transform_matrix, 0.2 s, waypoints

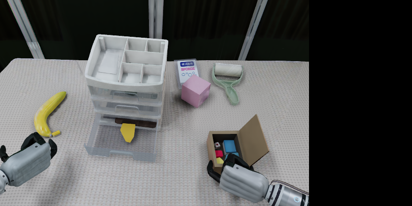R 333 -206 44, 72 2 -69, -2 100 2, 90, tips -22 76 135, -33 150 143, -33 83 87, -45 85 69, -60 80 59. L 331 339 108, 77 50 -40, 40 -86 -32, 99, tips -9 70 141, 5 157 147, 14 81 85, 30 86 76, 47 84 69. Camera -1 -1 714, 63 1 -78, 4 -100 1
right matrix: -0.690 -0.016 0.723 0.333 0.000 1.000 0.023 -0.206 -0.724 0.016 -0.690 0.044; gripper: 0.090; thumb: -0.022 0.076 0.135; index: -0.033 0.150 0.143; middle: -0.033 0.083 0.087; ring: -0.045 0.085 0.069; little: -0.060 0.080 0.059
left matrix: 0.500 0.401 0.768 0.331 -0.083 -0.860 0.503 0.339 0.862 -0.315 -0.397 0.108; gripper: 0.099; thumb: -0.009 0.070 0.141; index: 0.005 0.157 0.147; middle: 0.014 0.081 0.085; ring: 0.030 0.086 0.076; little: 0.047 0.084 0.069

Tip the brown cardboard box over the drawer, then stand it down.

right matrix: -0.691 -0.017 0.722 0.334 -0.005 1.000 0.018 -0.207 -0.723 0.009 -0.691 0.044; gripper: 0.046
left matrix: 0.500 0.401 0.767 0.330 -0.082 -0.861 0.503 0.339 0.862 -0.314 -0.398 0.108; gripper: 0.105; thumb: -0.009 0.070 0.140; index: 0.005 0.156 0.147
